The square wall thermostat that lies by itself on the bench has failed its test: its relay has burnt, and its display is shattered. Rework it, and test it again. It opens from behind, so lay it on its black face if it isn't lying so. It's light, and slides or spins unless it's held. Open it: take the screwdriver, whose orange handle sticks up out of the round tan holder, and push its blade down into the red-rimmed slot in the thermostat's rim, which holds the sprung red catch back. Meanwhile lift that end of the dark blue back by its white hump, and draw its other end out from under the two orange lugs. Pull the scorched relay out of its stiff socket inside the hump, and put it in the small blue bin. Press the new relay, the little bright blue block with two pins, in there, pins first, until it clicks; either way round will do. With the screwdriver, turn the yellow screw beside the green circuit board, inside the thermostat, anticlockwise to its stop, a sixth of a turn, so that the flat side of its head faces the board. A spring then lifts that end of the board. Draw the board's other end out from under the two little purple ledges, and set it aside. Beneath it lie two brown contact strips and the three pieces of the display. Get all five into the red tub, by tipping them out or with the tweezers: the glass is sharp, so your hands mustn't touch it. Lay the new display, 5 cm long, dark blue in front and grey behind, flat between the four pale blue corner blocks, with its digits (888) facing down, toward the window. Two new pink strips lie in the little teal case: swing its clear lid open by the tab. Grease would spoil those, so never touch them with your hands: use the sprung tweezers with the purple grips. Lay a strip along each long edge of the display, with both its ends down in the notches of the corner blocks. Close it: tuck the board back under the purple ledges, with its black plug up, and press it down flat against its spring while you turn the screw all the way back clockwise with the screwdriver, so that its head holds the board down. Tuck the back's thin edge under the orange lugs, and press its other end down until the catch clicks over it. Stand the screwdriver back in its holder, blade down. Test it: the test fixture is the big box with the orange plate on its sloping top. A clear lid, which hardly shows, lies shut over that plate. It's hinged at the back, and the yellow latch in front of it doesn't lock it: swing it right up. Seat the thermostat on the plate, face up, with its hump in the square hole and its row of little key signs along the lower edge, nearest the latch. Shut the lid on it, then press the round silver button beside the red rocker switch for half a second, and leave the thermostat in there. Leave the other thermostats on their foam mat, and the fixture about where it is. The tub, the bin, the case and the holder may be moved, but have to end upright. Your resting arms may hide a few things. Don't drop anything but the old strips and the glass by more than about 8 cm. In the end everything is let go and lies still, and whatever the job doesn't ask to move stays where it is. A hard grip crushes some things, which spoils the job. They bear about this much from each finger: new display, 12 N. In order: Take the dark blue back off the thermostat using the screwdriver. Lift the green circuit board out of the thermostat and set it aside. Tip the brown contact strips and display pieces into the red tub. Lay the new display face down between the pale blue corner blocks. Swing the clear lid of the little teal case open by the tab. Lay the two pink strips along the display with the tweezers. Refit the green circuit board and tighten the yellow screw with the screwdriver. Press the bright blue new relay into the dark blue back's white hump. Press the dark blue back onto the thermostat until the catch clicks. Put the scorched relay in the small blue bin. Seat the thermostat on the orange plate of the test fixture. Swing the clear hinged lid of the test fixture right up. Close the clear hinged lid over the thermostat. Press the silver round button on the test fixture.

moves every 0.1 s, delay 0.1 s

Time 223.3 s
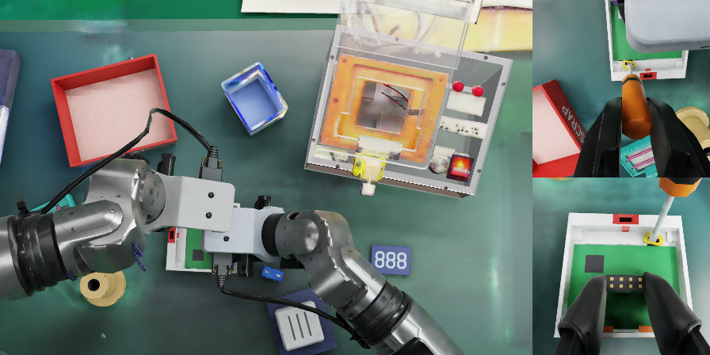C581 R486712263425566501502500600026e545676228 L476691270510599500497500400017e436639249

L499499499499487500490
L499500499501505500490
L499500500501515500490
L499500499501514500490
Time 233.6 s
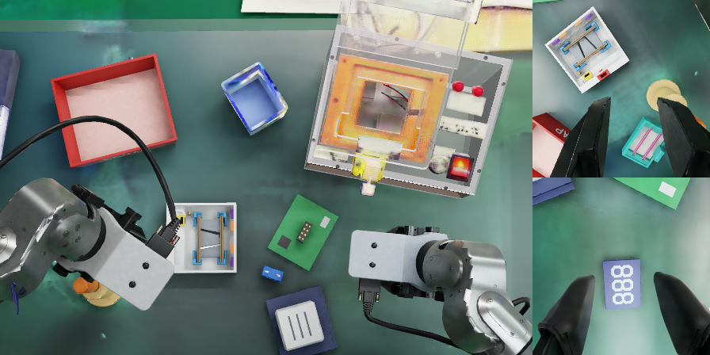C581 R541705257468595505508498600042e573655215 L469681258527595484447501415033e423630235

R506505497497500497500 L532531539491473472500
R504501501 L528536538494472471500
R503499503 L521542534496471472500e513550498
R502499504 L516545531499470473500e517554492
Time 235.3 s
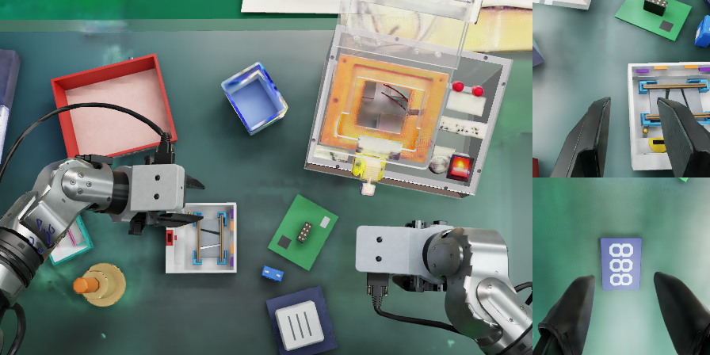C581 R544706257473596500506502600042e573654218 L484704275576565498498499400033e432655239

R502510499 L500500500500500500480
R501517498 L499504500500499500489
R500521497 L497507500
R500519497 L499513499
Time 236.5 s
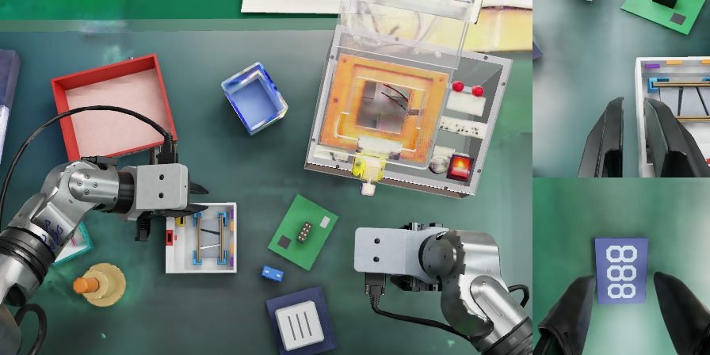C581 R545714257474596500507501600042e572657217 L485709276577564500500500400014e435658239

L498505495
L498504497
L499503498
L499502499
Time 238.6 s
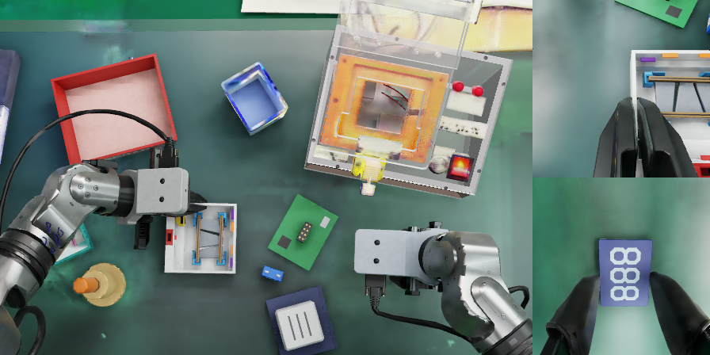C581 R545714256473596500506501600036e572657217 L484710275576565499499499400003e434658239

L491469510504496500497
L485461521509493499497
L471459533513488501497
L466459539516486501497
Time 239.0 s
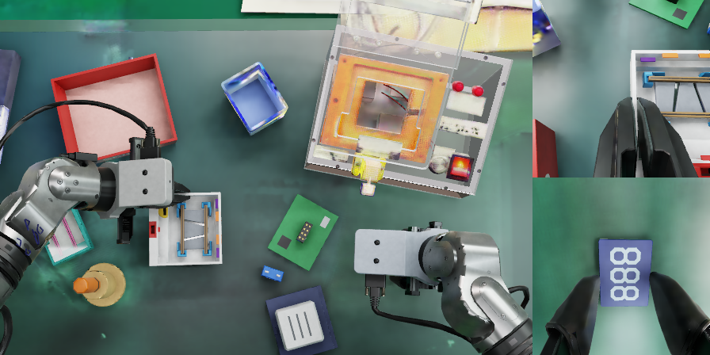C581 R545714256473596500506501600036e572657217 L478702278573568506505503400003e429653238

L461460543517484501497
L460460545518484501497
L457460546519484502497
L456459546519484503497
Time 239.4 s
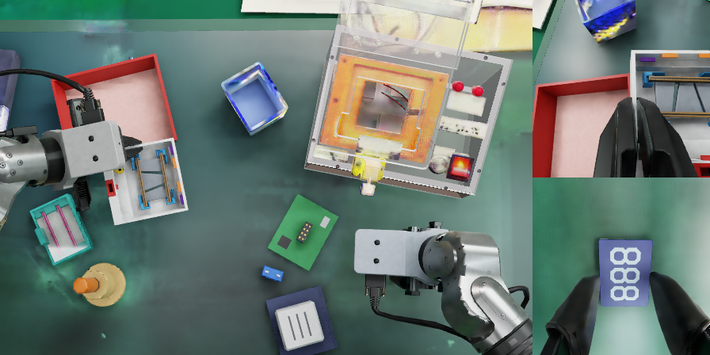C581 R545714256473596500506501600036e572657217 L465691292567568531522521405003e425647237

L454459545519483503497
L453460545519483504497
L458463538523485507497
L465466531526487509497
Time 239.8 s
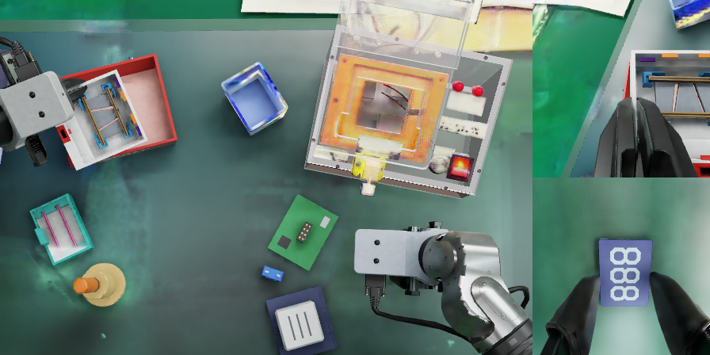C581 R545714256473596500506501600036e572657217 L450680307555562556539540417003e425644237

L482474513531494514497e489502482
L497481501534498518497e486503475
L508482493537501521497
L513476495540502521497
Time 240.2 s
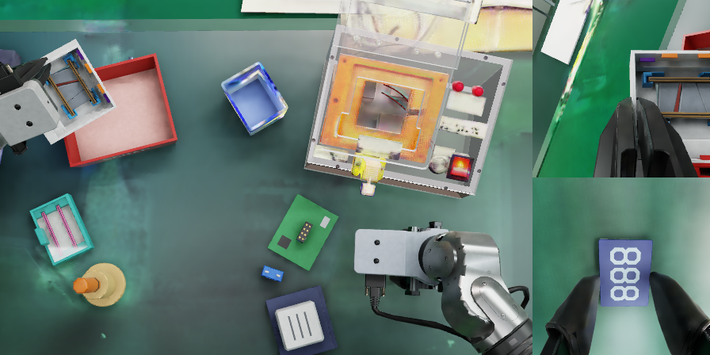C581 R545714256473596500506501600036e572657217 L443676311540548578536570438003e422644233

L513482493539503521497
L512486491537502522497
L511491489536502523497
L511493489537501523497
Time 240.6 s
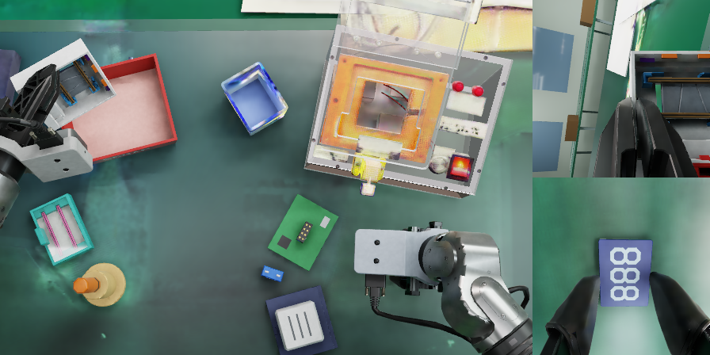C581 R545714256473596500506501600036e572657217 L447673307533519592516595475003e420646227

L511496489537502523497
L510498488537501523497
L508501488536501524497
L508504487535500524497
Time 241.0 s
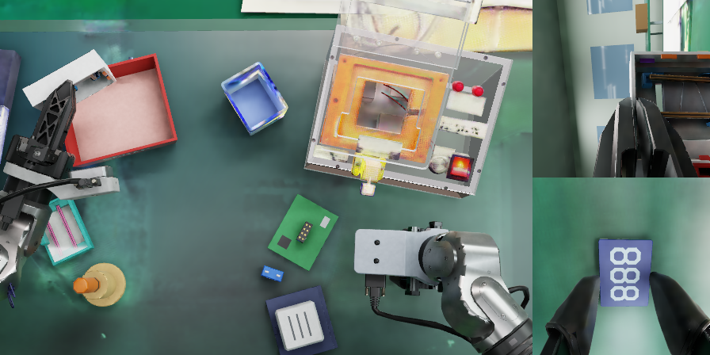C581 R545714256473596500506501600036e572657217 L451674303533487593493598517003e423654227

L508506487535500524497e524531506
L508508486535500525497
L503505490523500518497
L498501495511500511497
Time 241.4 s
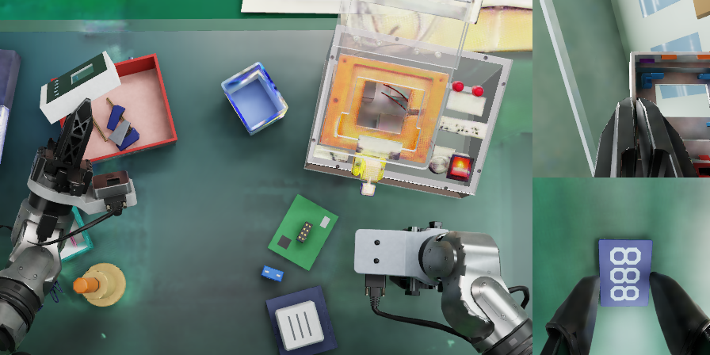C581 R545714256473596500506501600036e572657217 L455677299539459582472580553003e431664229

L497496498504501504497
L500496500
L501497500
L501497500
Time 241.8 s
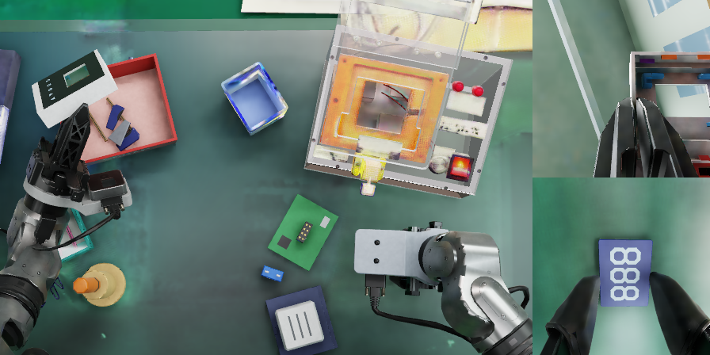C581 R545714256473596500506501600036e572657217 L454678299541457580467575558003e433666230

L501498500
L500498500
hold
hold
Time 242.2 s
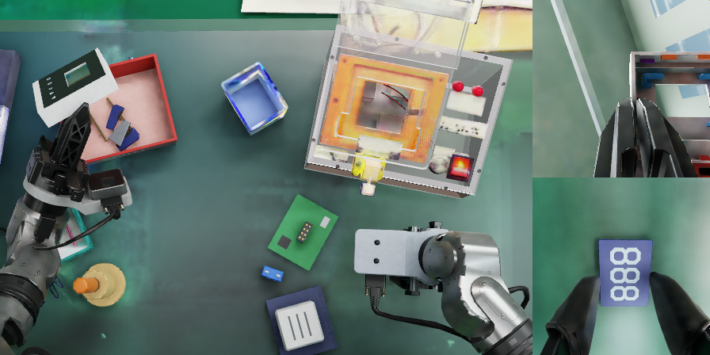C581 R545714256473596500506501600036e572657217 L454677299542456579468574559003e433665230

hold
R500489500 L496499499487504497497
R500479500 L492498498474508493497
R488467501507498509500 L494498495465511489497
R477462502514497519500 L503502493462512485497
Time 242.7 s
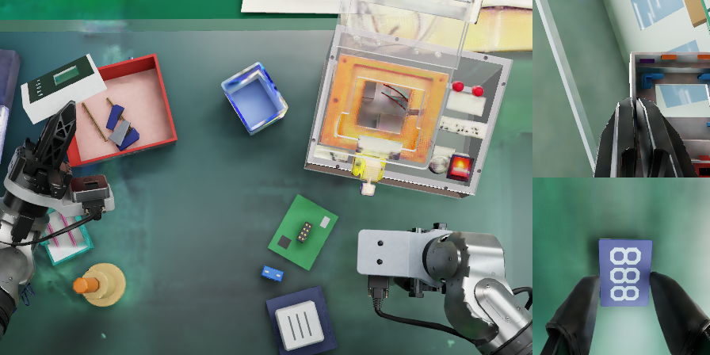C581 R546711255473596500507502600036e573655215 L451676299546470584470583547003e427659227

R466460503520496528500 L509504489461511484497
R461458508525495532500 L511505487461510484497
R459457510527494534500 L517505484461508483497
R459456508528494535500 L520505483461507483497
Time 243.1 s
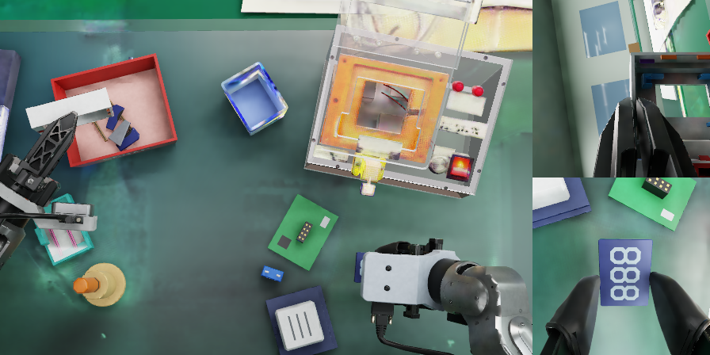C581 R536702254446583516508486599036e574654205 L452677295554503584485599506003e419647224

R460456506528494535500 L524505482462506483497
R461459503527495534500 L527506481462506484497
R462460500526494534500 L530510480461505485497
R462461497525494534500 L532513478460505485497
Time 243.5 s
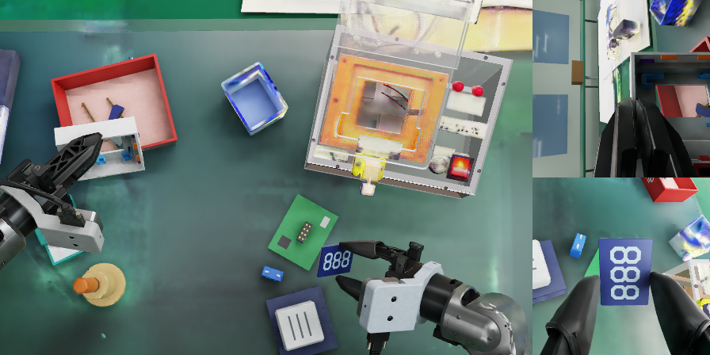C581 R522690256419548535515460590036e568660195 L459679289562531572497593462003e417641223

R462462494524494534500 L534517477460504486497e502508504
R462462494524494534500 L535520477460503487497e504514507
R463463492524493533500 L536522480460503489497
R463464491524493533500 L535524482459503491497
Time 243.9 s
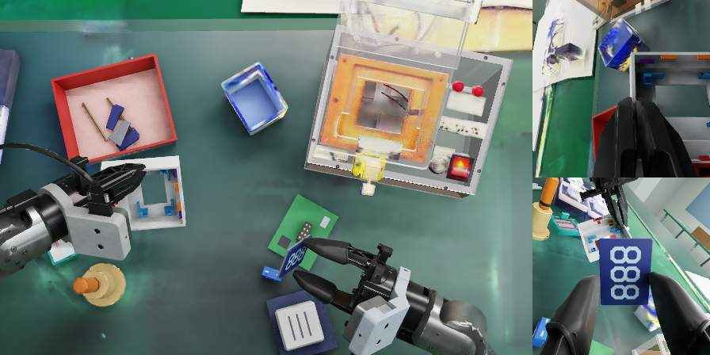C581 R509678257408502539531444577036e559670194 L470686281570552548504565424003e419643226

R475476491516495522500 L533531483458504492497
R487488492508496511500 L529538483457504494497
R496495494503497503500 L523542487462504496497
R497494496502498502500 L517544490466505497497
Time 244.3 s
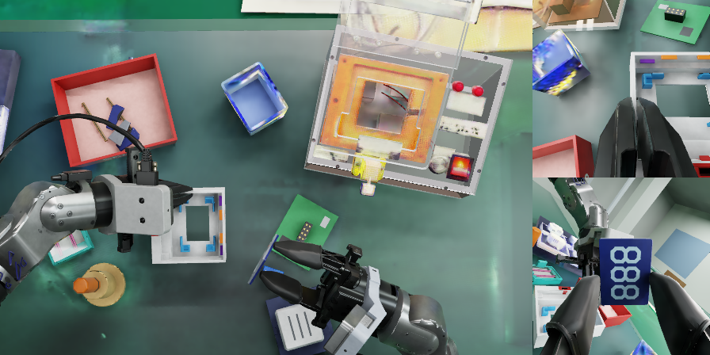C581 R502672257409476534541439568036e552676197 L482696276576563516501524403003e425651233

R497494497502498502500 L508538494479503498497
R497494497502498502500 L501530497490501499497
R498495498 L497515499497500499497
R499496498 L500508497
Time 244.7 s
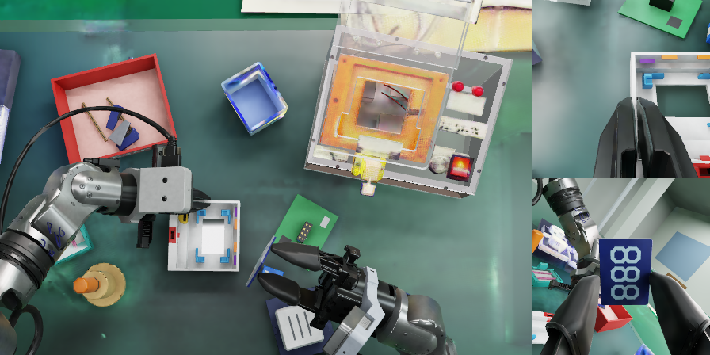C581 R501672256409475532540439568036e552676198 L485708275576565500499501400003e434658239

R500497499 L500503496
L502501496
L502501496
L502501496
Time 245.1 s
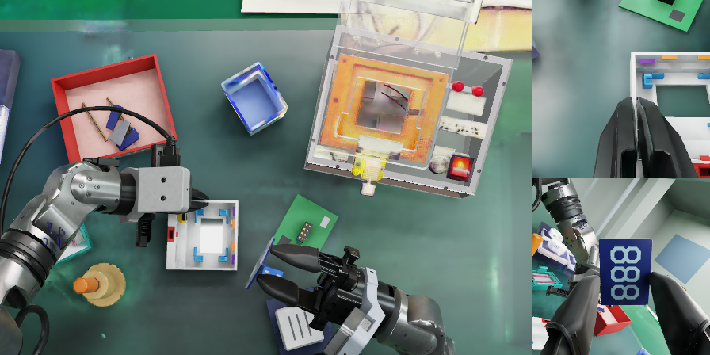C581 R501671256409474531541439568036e552676198 L485709275576565500499502400003e435659239

L502501496
L502501497
L501501498
L501501498
hold
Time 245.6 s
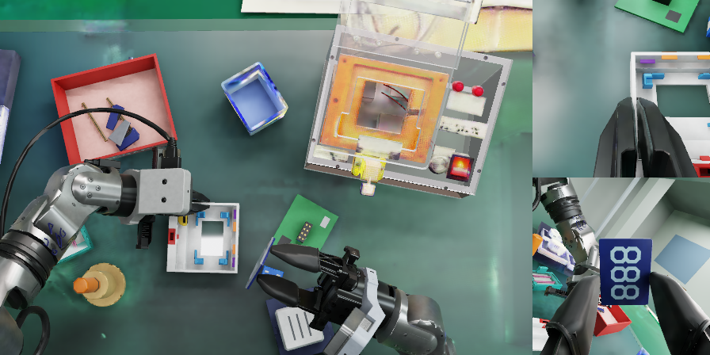C581 R501671256409474531541439568036e552676198 L485709275577564499498501400003e435659239

hold
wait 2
L500500500500500500540
L500500500500500500540
L500499501500499500540
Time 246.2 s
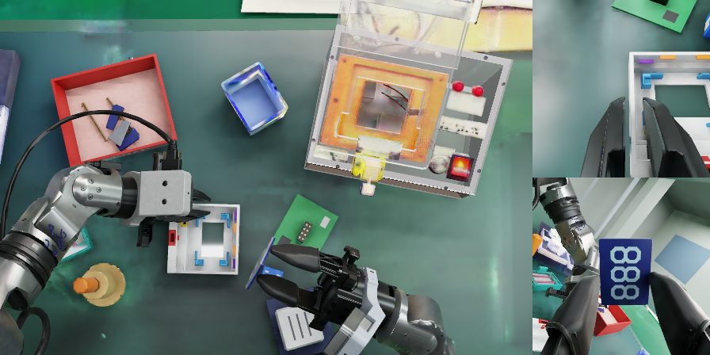C581 R501671256409474531541439568036e552676198 L485710274577564498498500400022e435659239

L500498502501499500527
L500498502500500500514
L499499502500500500505
L499499502
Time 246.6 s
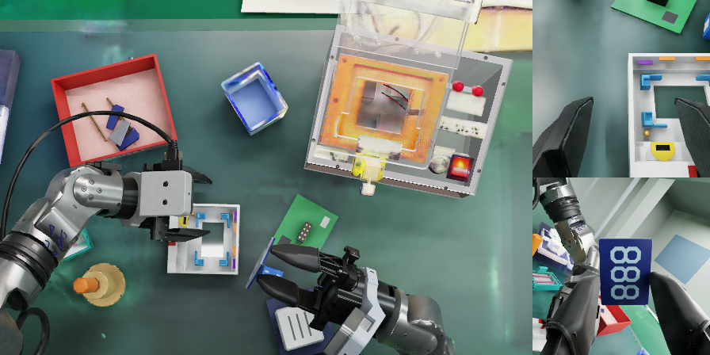C581 R501671256409474531541439568036e552676198 L485710274577564498498499400058e435659238

L500498502
L501498502
L499491501
L498485501
L497481500
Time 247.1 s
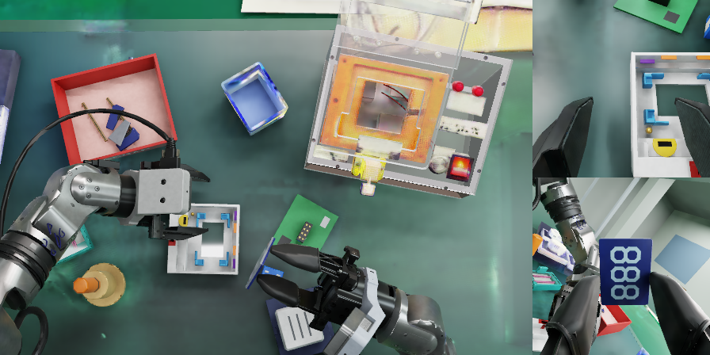C581 R501671256409474531541439568036e552676198 L485708274577564499498500400058e434659238

L498481499
L502469494489500493500
L508457488478499486500
L513452483470499480500
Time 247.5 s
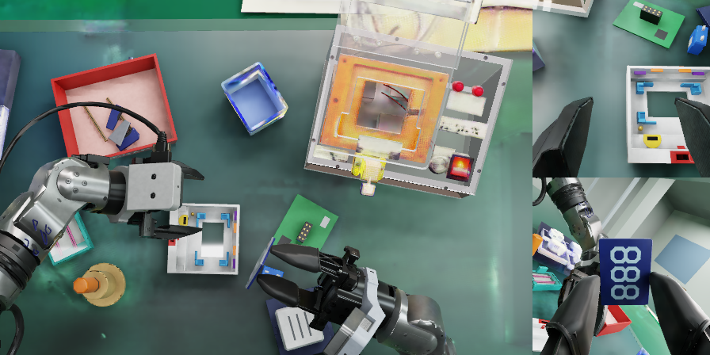C581 R501671256409474531541439568036e552676198 L484700274579561495498493400058e431655238

L516455479467499479500
L517459478467499479500
L517461477467499479500
L517463477467499479500
